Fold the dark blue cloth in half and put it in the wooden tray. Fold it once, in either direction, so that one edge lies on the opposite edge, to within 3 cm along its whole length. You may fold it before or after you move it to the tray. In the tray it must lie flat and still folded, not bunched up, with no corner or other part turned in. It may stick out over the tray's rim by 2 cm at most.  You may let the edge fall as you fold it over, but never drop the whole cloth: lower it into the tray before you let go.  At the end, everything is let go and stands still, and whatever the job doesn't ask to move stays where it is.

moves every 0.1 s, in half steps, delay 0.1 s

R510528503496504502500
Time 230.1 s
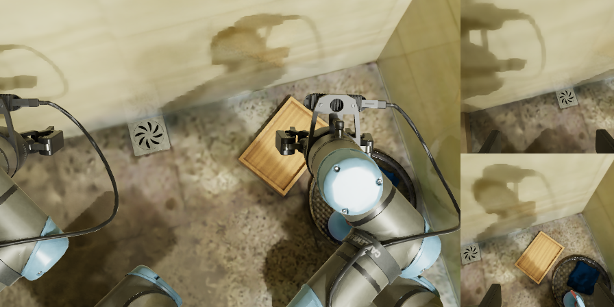C577 R534772323502588547600500497087 L411771323498588548600501502087

R517554506494508503500
R531594512487514505490
R537612515485516504490
R544630517483520504484
R542630515483520504493
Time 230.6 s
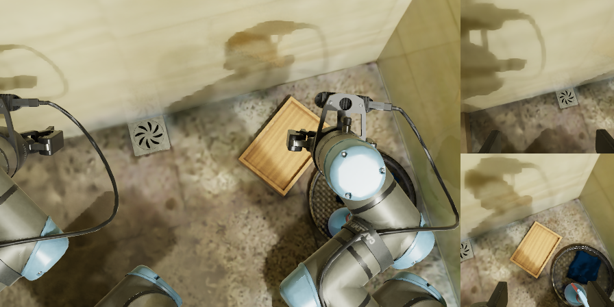C577 R540789325503592540599502488077 L411771323498588548600501502087

R542630515483520504487
R542628515483518506493
R542628517483518506487
R542630517483518506493
R542630515481520504487
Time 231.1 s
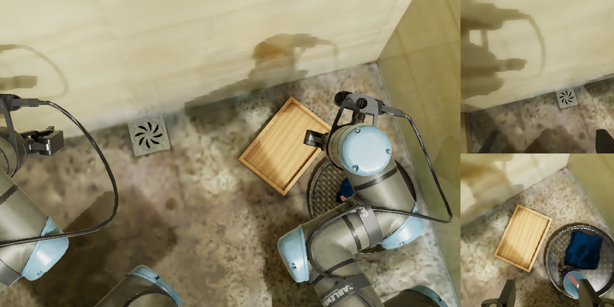C577 R550818329504596527596503473060 L411771323498588548600501502087

R542630515483520506493
R542628515483520506488
R542628515483518506493
R542628515481518504488
R542630515483518504493
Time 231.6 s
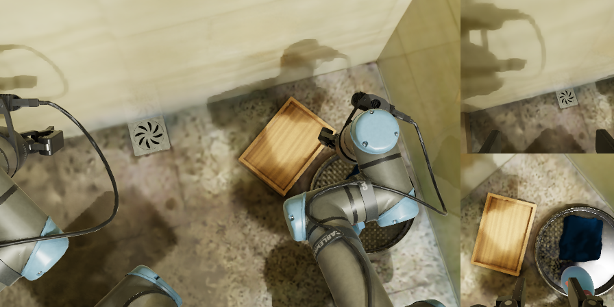C577 R559848333503599513591503458044 L411771323498588548600501502087

R538620515485518504489
R535608512485516504494
R527580509487514505492
R521562509492510503500
R511532505498506502500
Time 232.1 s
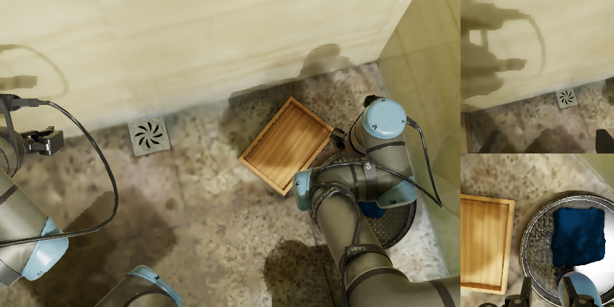C577 R567872335501600501585500447031 L411771323498588548600501502087

R504514502
hold
hold
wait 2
R504526498
R508554499
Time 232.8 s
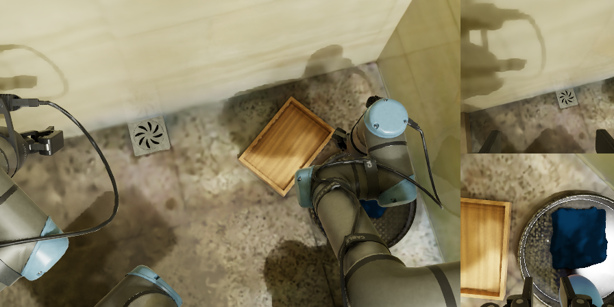C577 R568875336500600500584500446029 L411771323498588548600501502087

R516594498
R521612496
R523628495
R521626494
R519614494
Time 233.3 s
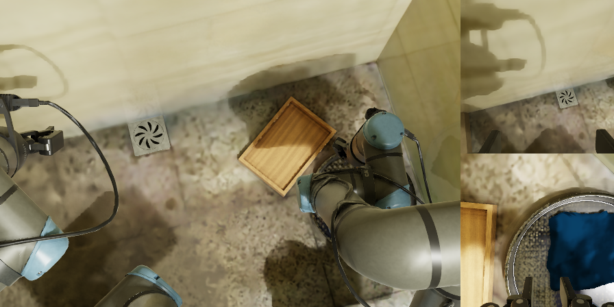C577 R572897335500600501584500445029 L411771323498588548600501502087

R517602494
R510578497
R506562501
R502544500
R502540500
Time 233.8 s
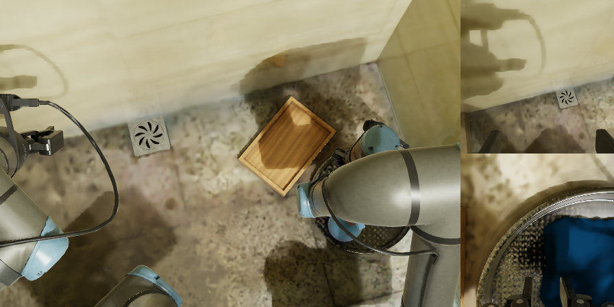C577 R574917335500600500584500445029 L411771323498588548600501502087

R500522500
R500510500
hold
hold
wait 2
R502500500500498500470
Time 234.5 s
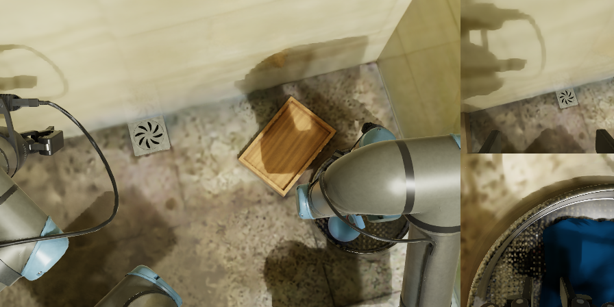C577 R574920335500600500584500445029 L411771323498588548600501502087

R502500500500498500470
R500500500500498500472
R500500500500500500488
R500500500500500500491
R500500500500500500491
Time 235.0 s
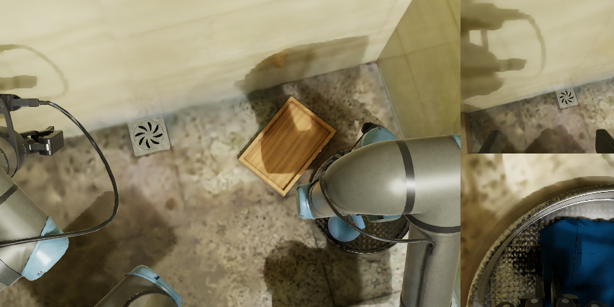C577 R575920335500600500584500446009 L411771323498588548600501502087

R500500500500500500491
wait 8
R498478502495500493491
R496454503492500487491
R487434508488500482491
R481432510488500480491
R458434517488504482491
R441438521490508483491
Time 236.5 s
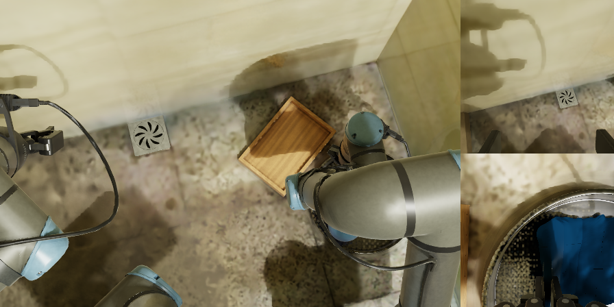C577 R572910336511599492583486446009 L411771323498588548600501502087

R424444525490510485491
R422448525490510485491
R418450526490510485491
R420452529490510485491
R417462536493508489491
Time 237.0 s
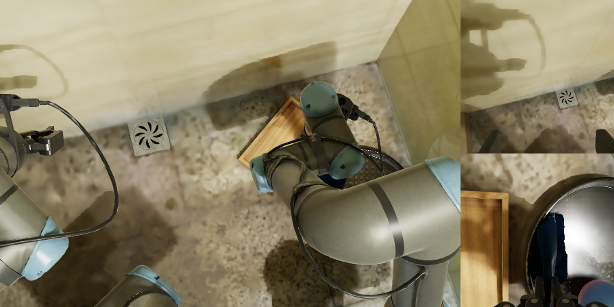C577 R555897341523596482576471442009 L411771323498588548600501502087

R418470544497506496491
R419486551502502502491
R421492557505500507491
R424500559507500509491
R424500561507500509491
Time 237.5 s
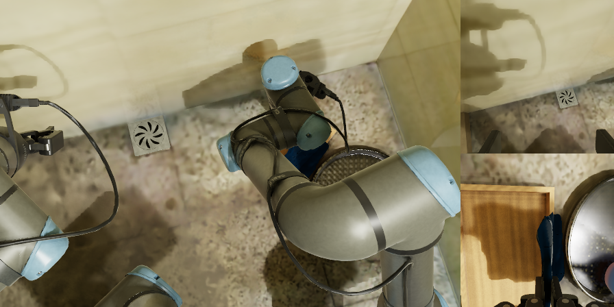C577 R537892352523596482574471440009 L411771323498588548600501502087

R438500549505500507491
R451500536
R476500517
R489502507
hold
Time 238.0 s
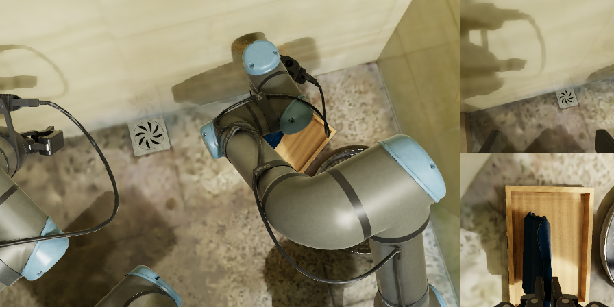C577 R526892361519597484575475439009 L411771323498588548600501502087

hold
hold
hold
hold
R496482503502500502491
R493464507503500504491
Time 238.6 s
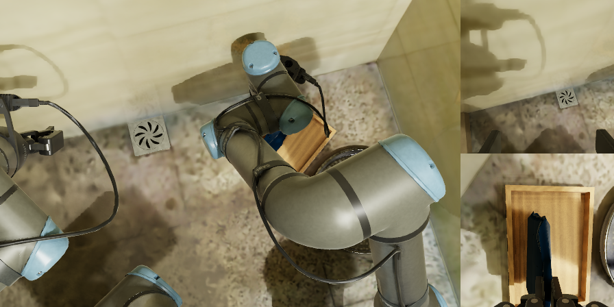C577 R526892361519597484575475439009 L411771323498588548600501502087

R491450509505500507491
R491448509507500509491
R495464505505500505491
R500478502
R511504493502500502491
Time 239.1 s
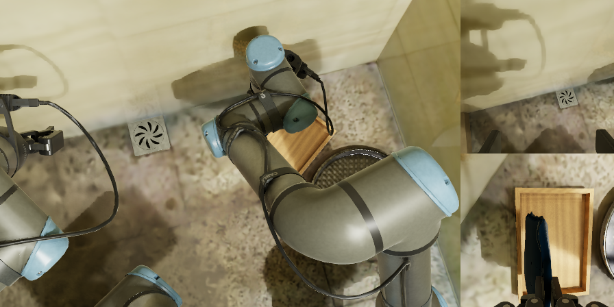C577 R524884362515598488576481438009 L411771323498588548600501502087

R518516486
R531530476503500504491
R538532472503500504491
R547534465505500507491
R549534466507500507491
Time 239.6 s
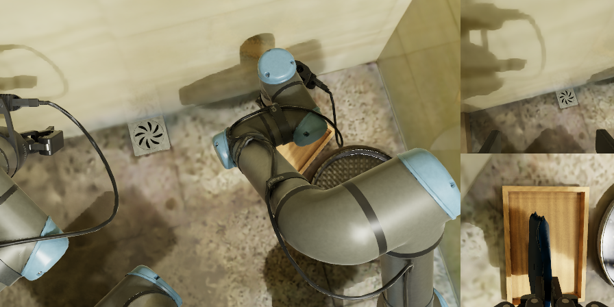C577 R529889357512599490577484438009 L411771323498588548600501502087

R549536464507500509491
R547540463507500509491
R545542465507500509491
R542544467507500507491
R536540472507500509491
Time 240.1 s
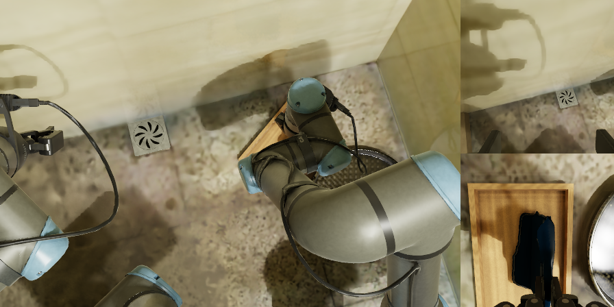C577 R540898349506600496578493437009 L411771323498588548600501502087

R531538476507500509491
R520528484505500507491
R513522492503500504491
R504510497
R504506498
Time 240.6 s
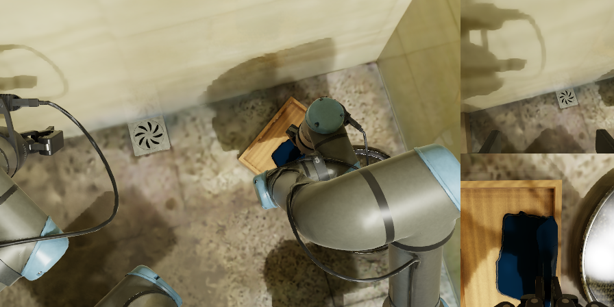C577 R545905345500600500578500437009 L411771323498588548600501502087

hold
hold
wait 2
R493502505
R484504512
R469508524
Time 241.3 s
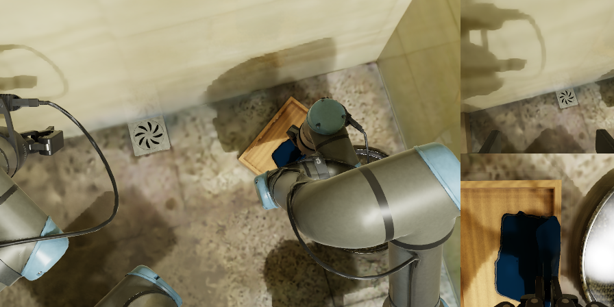C577 R544905346500600500578500437009 L411771323498588548600501502087

R460510531
R453518537
R451524538
R455532535
R460534531
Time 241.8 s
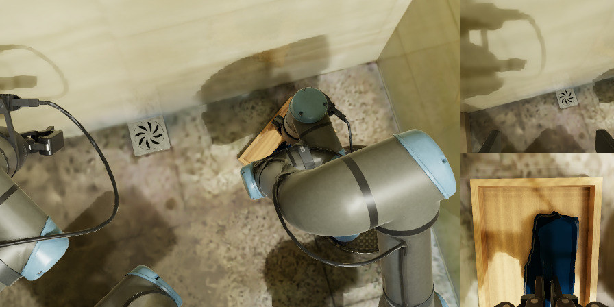C577 R535909353500600500578500437009 L411771323498588548600501502087

R469534522
R474534519
R484528512
R489524509
R496512503
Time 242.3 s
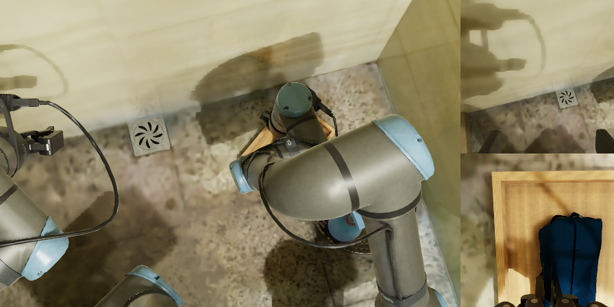C577 R529916358500600500578500437009 L411771323498588548600501502087

R496504502
hold
hold
R498498500500500500517
R498498500500500500517
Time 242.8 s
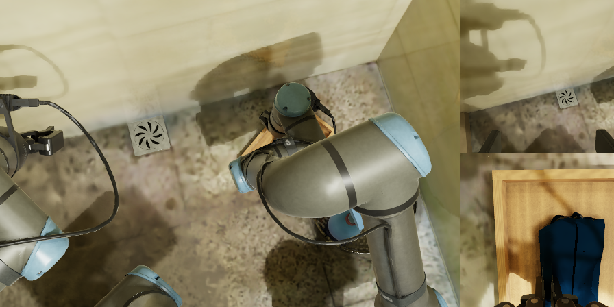C577 R529917358500600500578500437009 L411771323498588548600501502087

R498498500500500500517
R500500502500500500507
hold
hold
hold
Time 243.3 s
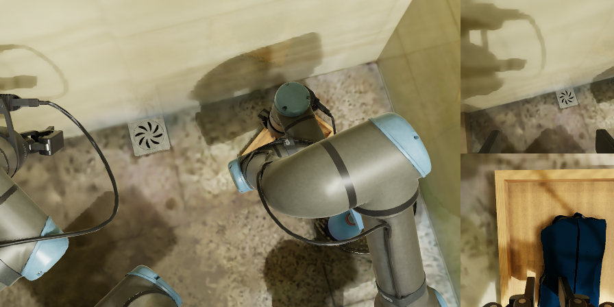C577 R529917359500600500578500437026 L411771323498588548600501502087

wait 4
R500476498
R500452498
R499426494502500500506
R497422488502500500506
R496410465500500500516
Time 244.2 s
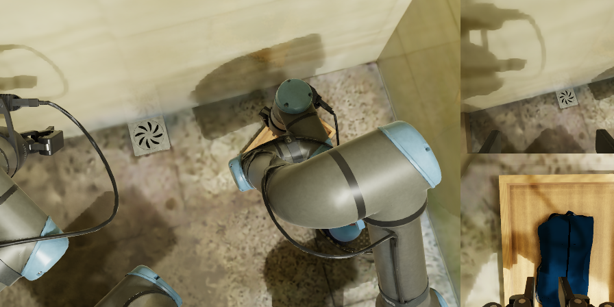C577 R529909357500600500578500437029 L411771323498588548600501502087

R494402449500500500511
R493402439500500500518
R493408443502500500509
R495432457500500500512
R496450467
